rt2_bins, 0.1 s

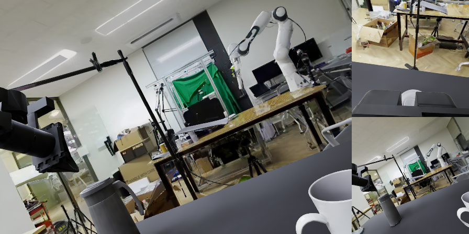R 576 135 295, 88 21 -42, 23 -97 0, 0. Camera 111 -346 293, 93 36 2, 33 -84 -44

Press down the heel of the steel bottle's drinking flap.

0 134 130 125 129 128 128 255
